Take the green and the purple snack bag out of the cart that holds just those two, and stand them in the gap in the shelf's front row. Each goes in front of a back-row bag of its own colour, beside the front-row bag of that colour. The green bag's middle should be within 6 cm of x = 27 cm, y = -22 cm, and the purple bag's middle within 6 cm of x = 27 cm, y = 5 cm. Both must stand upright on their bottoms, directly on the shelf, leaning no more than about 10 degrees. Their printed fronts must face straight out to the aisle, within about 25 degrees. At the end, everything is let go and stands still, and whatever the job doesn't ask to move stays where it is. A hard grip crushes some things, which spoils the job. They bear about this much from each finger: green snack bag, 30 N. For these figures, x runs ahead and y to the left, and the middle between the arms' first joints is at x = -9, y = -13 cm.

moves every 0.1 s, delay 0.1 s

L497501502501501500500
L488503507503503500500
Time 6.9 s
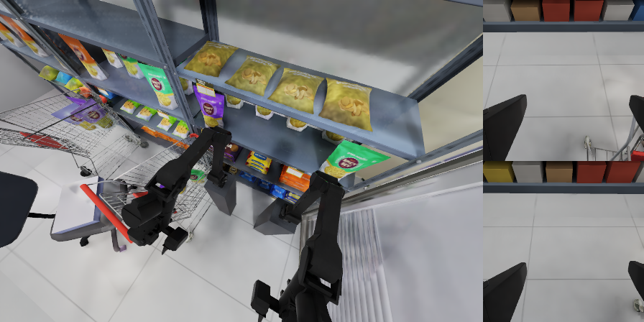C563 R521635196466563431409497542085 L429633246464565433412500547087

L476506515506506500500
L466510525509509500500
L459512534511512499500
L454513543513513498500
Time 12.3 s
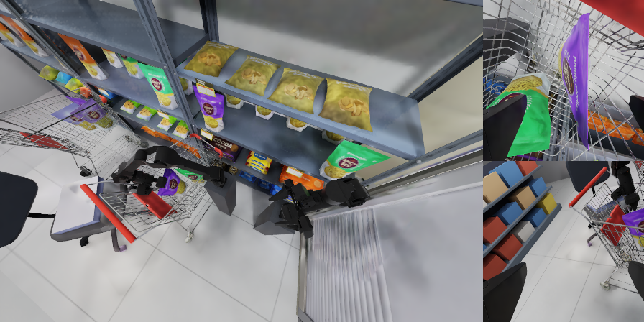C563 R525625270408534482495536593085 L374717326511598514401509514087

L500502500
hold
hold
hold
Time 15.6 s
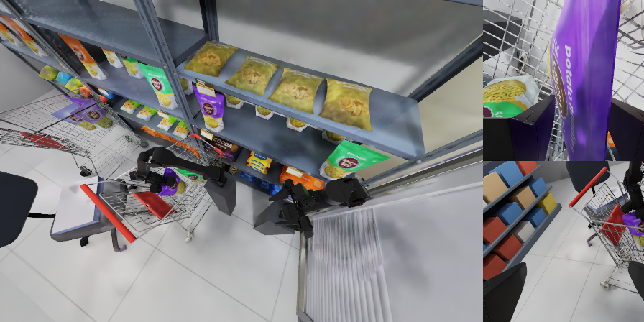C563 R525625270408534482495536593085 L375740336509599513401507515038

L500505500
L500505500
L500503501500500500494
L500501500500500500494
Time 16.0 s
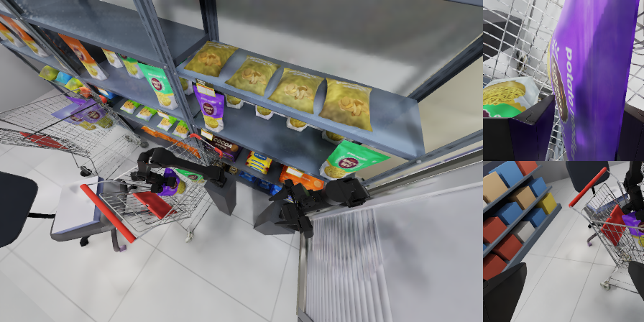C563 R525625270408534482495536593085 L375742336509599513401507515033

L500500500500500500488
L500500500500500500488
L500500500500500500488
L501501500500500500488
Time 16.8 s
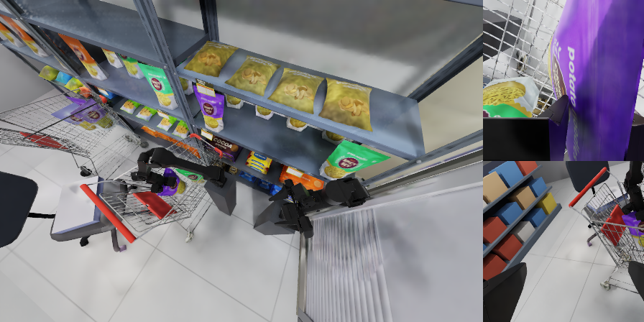C563 R525625270408534482495536593085 L375742336509599513401507515016

L500500500500500500494
L500500500500500500504
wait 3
L499476501
L498453500
L497440500
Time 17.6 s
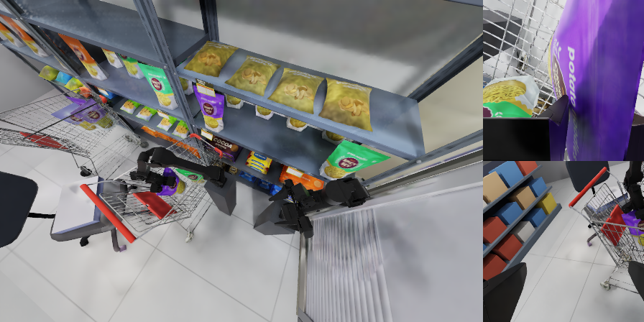C563 R525625270408534482495536593085 L374734337509599513401507515016

L496440501
L496441501
L496441501
L497441501
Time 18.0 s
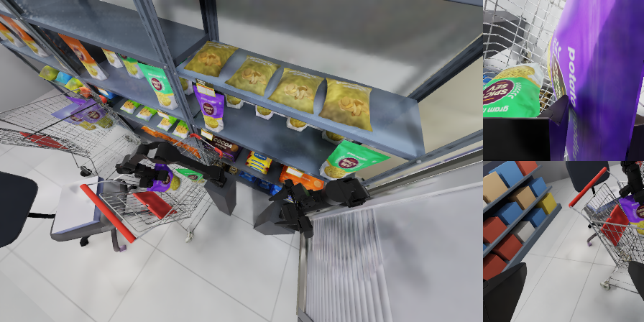C563 R525625270408534482495536593085 L372711337509599513401507515016

L497440501
L499440500500500502500
L501441500500500503500
L507443499499499508500
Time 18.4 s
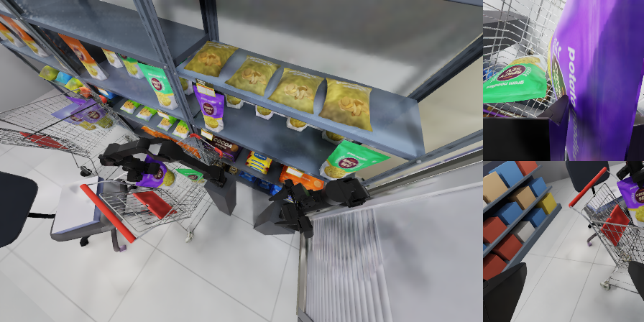C563 R525625270408534482495536593085 L371687337507599513401505515016

L513443497498499512500
L522446495498498514500
L527448494499499514500
L532453493499499514500
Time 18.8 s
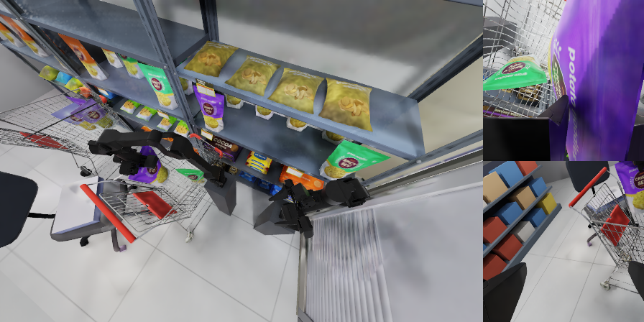C563 R525625270408534482495536593085 L379665336490599510402488514016

L535455492498499515500
L538457492498499515500
L538457492498499515500
L538456492499499515500
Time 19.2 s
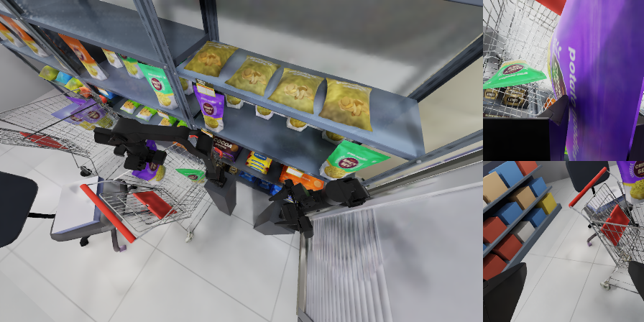C563 R525625270408534482495536593085 L394647333470595508406469513016

L537456491499499515500
L538456491498498516500
L538456492498499517500
L537456491498499517500
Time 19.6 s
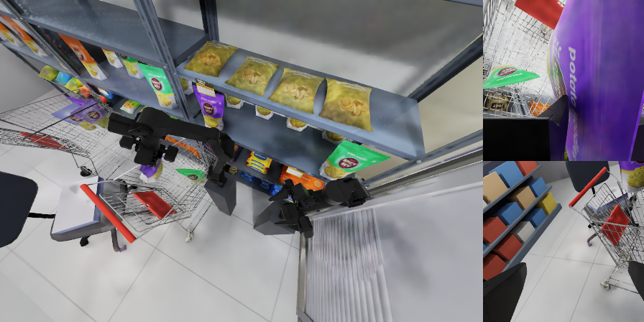C563 R525625270408534482495536593085 L409630329450586505414450512016

L538455491498499517500
L523473495499499510500
L508490498500499504500
hold
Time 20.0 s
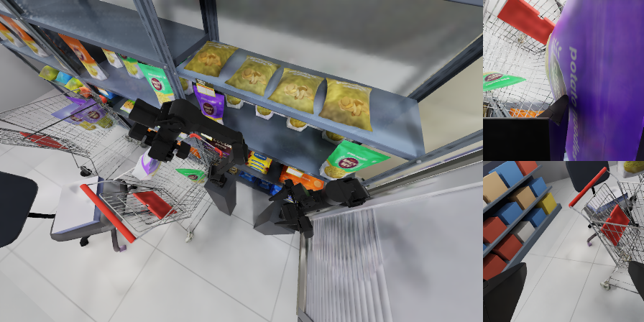C563 R525625270408534482495536593085 L419618327438578503423438512016

L498501500
hold
hold
hold
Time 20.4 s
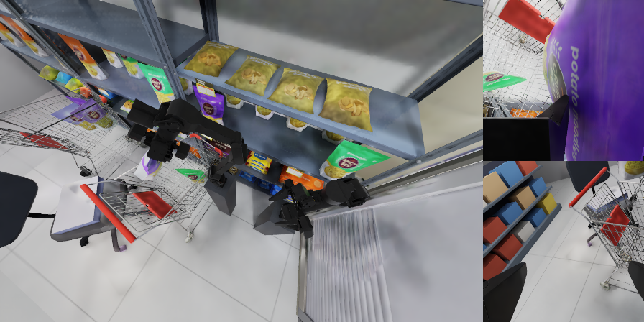C563 R525625270408534482495536593085 L419619327438578503423438512016

hold
L499499498499501501500
L500501497497501500500
L500501495496501500500
L499501492495501500500
L499502489495501499500
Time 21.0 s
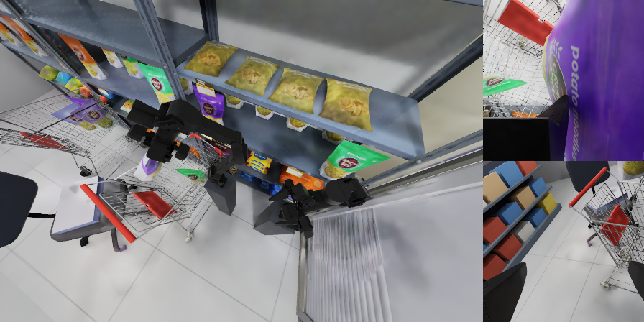C563 R525625270408534482495536593085 L419619325437578500423438516016

L500502489493502499500
L500502487492502499500
L500502486492503499500
L500502483491503498500
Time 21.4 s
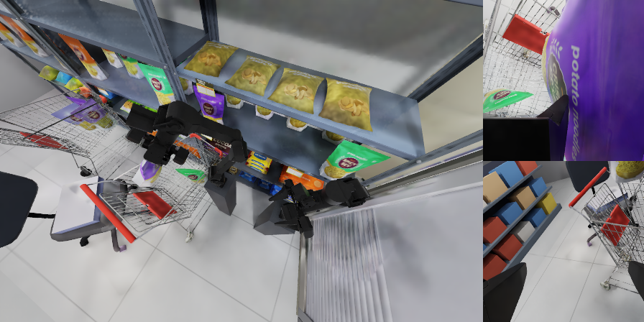C563 R525625270408534482495536593085 L419619320438578494423441524016

L501502482490504498500
L502503481489504497500
L503503480489504497500
L504503479488504496500
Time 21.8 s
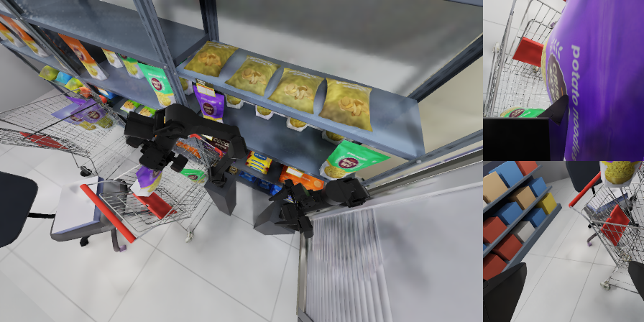C563 R525625270408534482495536593085 L419620313440579487423448536016

L505503477488504496500
L506503478487505495500
L508504476487505494500
L509504476488506493500
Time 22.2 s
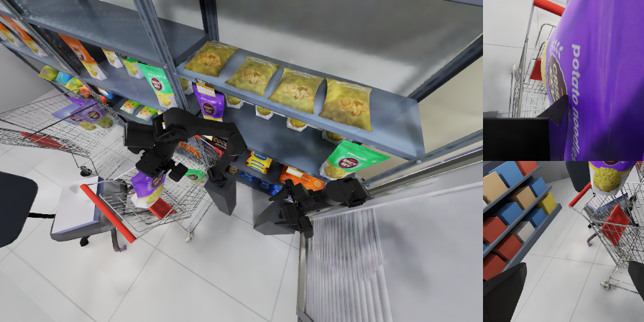C563 R525625270408534482495536593085 L422621304444580477423460549016

L511504475487505492500
L512504476487506492500
L514504476488506491500
L516503475488506490500
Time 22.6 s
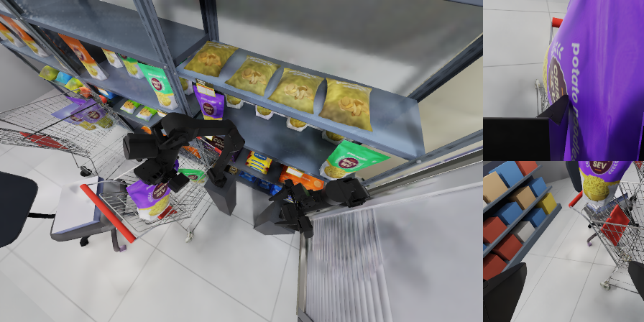C563 R525625270408534482495536593085 L427623293451581467424478561016

L517503476488506490500
L519503477489506489500
L521505478489506488500
L522504479490507488500
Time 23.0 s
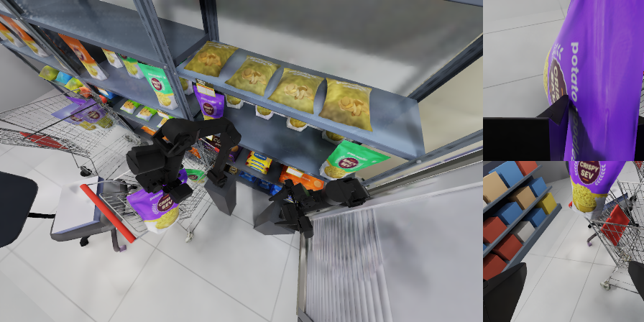C563 R525625270408534482495536593085 L435624284460582458428500569016

L523504480491507487500
L524503481491507487500
L525504482492507486500
L526505483493506486500
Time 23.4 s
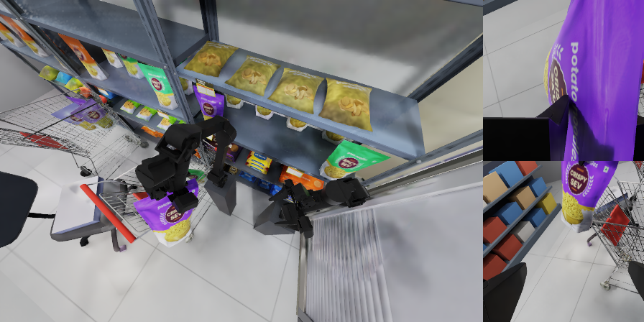C563 R525625270408534482495536593085 L444625276470582452437521575016

L527503485494507486500
L528504487495507486500
L528503489495507486500
L528504491496507486500
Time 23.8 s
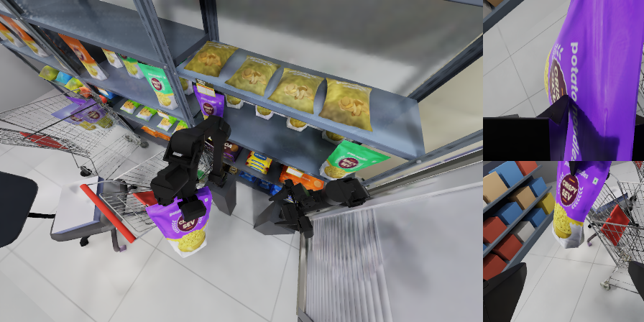C563 R525625270408534482495536593085 L456626271481583448450537578016

L528504492497507486500
L528504494498507486500
L528503495498506487500
L527503497499506487500
